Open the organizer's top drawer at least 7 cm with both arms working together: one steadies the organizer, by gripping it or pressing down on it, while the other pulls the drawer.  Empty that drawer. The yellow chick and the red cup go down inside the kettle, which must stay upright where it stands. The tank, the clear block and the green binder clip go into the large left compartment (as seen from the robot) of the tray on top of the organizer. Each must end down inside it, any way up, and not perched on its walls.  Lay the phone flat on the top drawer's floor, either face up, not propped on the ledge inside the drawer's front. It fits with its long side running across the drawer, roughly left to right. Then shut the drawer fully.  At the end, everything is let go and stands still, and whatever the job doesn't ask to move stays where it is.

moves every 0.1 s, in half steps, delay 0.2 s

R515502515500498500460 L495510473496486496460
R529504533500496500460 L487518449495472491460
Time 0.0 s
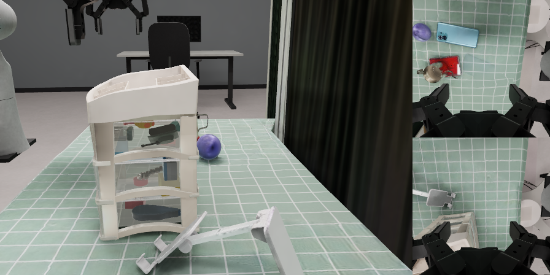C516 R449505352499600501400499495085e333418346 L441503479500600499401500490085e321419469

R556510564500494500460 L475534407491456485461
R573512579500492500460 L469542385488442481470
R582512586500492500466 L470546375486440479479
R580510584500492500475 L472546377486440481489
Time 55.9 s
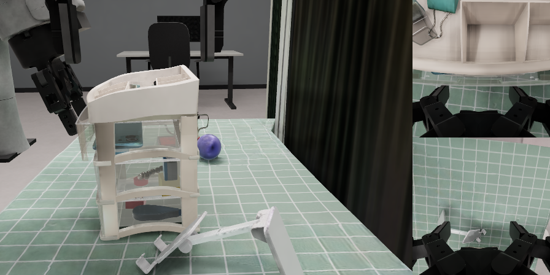C516 R486506314500600500402500483085e374411343 L447539393537593507517501401085e318441423

L520498500
L514498501
L506498501
hold
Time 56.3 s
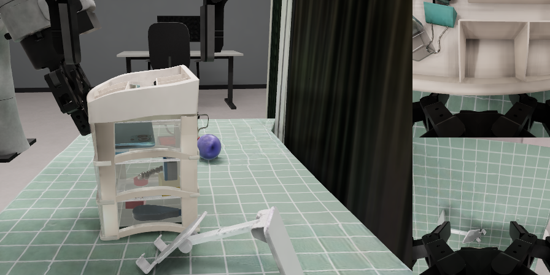C516 R486506314500600500402500483085e374411343 L450539393536593507517501401085e321441421

hold
hold
hold
hold
hold
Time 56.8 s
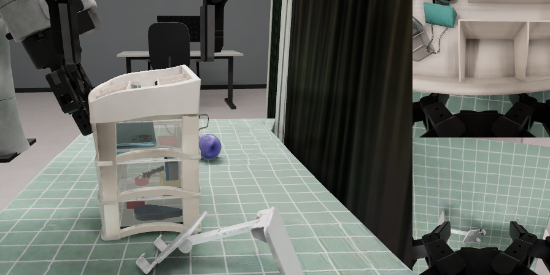C516 R486506314500600500402500483085e374411343 L450539393537593507517501401085e321441421

hold
L488492497
L476488496
L466452495
L464422499
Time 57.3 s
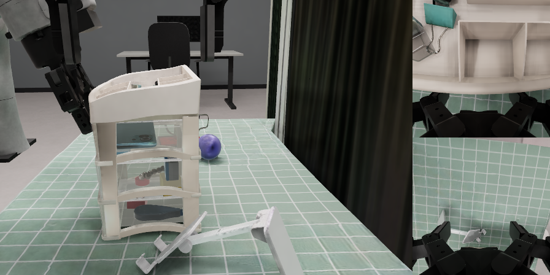C516 R486506314500600500402500483085e374411343 L449537393538592506516500401085e319441423

L466392497
L466388499
L476416500
L484448502
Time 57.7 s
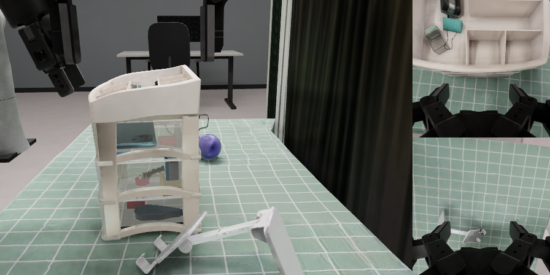C516 R486506314500600500402500483085e374411343 L442517392538592506516500401085e310442429

L494488503
L496496504
L496500502
L496500502
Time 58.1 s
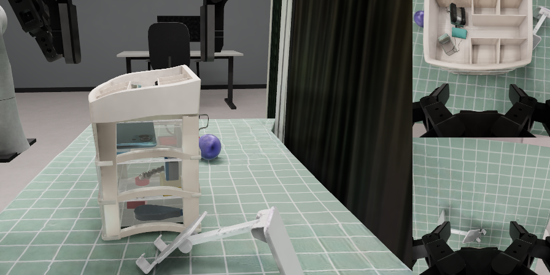C516 R486506314500600500402500483085e374411343 L441511392538592506516500401085e307443432

L496500502
L496500502
hold
hold
hold
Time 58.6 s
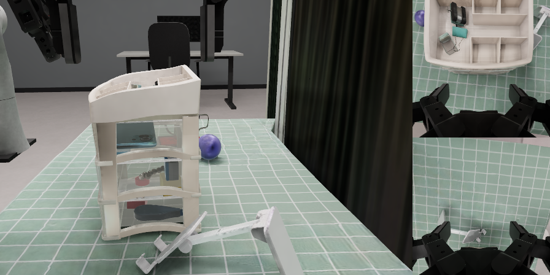C516 R486506314500600500402500483085e374411343 L440511392537593507516500401085e306443432

hold
hold
hold
hold
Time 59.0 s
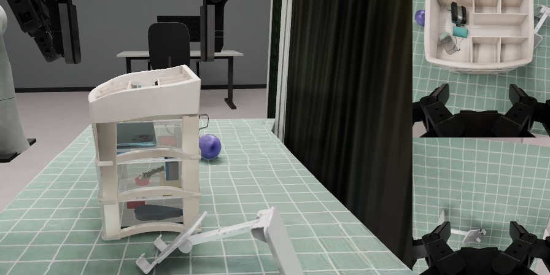C516 R486506314500600500402500483085e374411343 L440511392537593507516501401085e306443432

hold
hold
hold
hold
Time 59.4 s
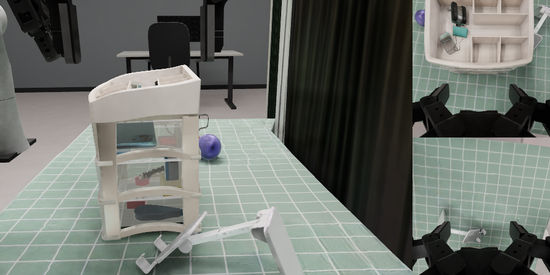C516 R486506314500600500402500483085e374411343 L440511392537593507516501401085e306443432

hold
hold
hold
hold
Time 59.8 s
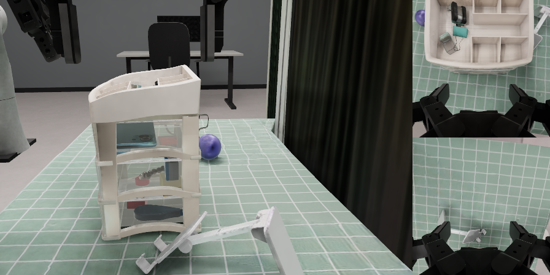C516 R486506314500600500402500483085e374411343 L440511392537593507516501401085e306443432

done
